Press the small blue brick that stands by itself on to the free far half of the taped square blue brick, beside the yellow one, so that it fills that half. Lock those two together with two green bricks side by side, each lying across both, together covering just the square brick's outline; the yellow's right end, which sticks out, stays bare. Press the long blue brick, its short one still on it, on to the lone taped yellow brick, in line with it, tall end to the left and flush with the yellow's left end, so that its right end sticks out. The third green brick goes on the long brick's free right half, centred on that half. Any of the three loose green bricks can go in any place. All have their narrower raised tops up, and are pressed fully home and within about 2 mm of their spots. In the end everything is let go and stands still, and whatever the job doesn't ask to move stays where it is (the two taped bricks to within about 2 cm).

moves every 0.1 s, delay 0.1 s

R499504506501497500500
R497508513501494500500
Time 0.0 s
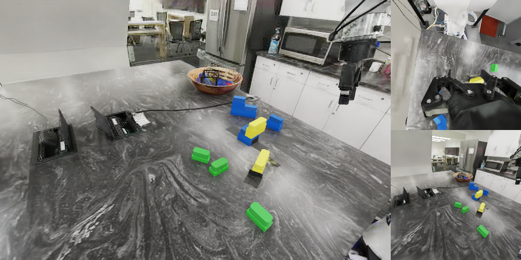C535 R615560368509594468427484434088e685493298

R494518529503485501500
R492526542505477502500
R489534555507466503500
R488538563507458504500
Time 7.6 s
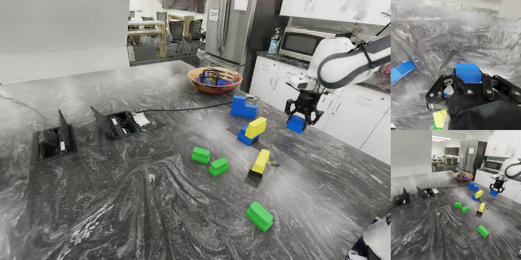C535 R615609413497600499559501419063e669489322

R451450488500550496490
R450459490499552496490
R448467492499553497490
R445476496498554497490
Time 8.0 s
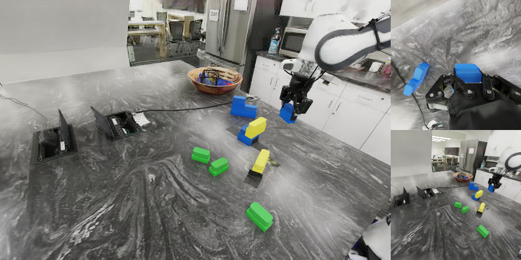C535 R599594409497600501515501401063e669489318

R441483500498554496490
R435492505497554495490
R429499508497554495490
R430505509497548495490
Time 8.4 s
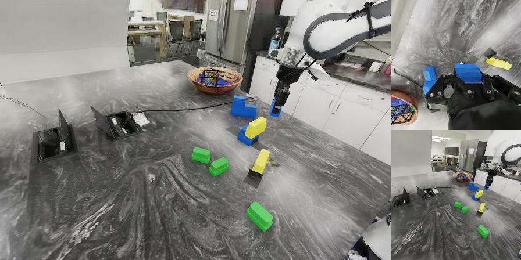C535 R581586407495600501462499408063e662489320

R433508508497543495490
R450516507497532495490
R466523506498522495490
R482532505498513495490
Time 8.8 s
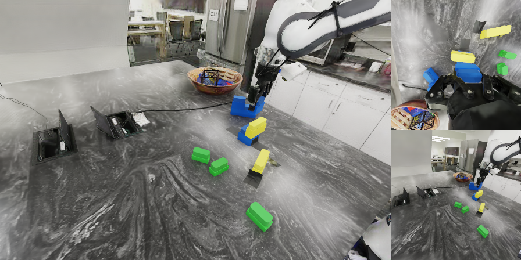C535 R564587408496600501430498429063e650490325

R490537504499508496490
R492534504499505497490
R493530503500504498490
R494521502500503498490
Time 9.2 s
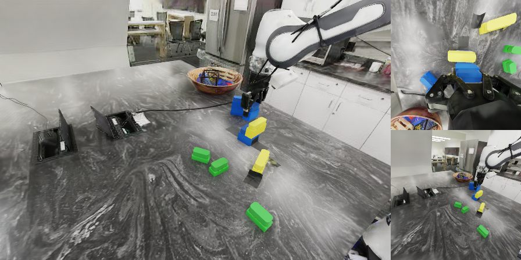C535 R562595409499600500425499434063e644491328

R495515501500503499490
R496510500500503499490
R496509500
R497509500
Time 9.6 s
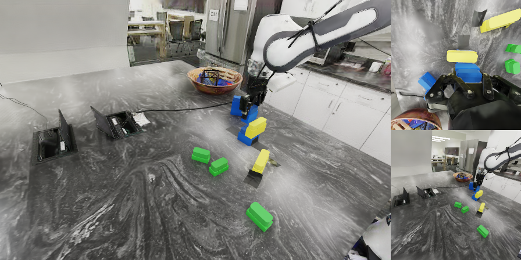C535 R562597410499600500425499434063e643492329

R497509500
R497508500
R497507500
R498504500
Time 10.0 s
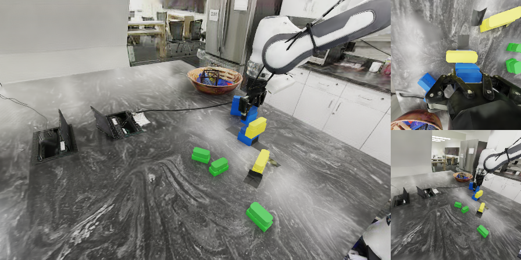C535 R561599409500600500423500436063e642492329

hold
R500499501
R500497502
R500497501
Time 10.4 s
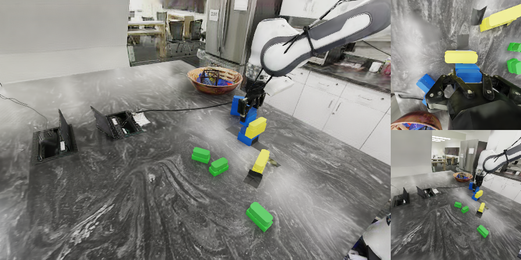C535 R561600409500600500423500436063e641492330

R499497501
R499498500
hold
hold
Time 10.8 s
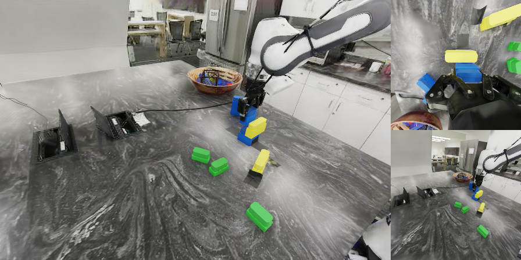C535 R561599410500600500423500436063e641492330

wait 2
R503504498
R504509495
R504513495
R505516494
R503516496
R502516497
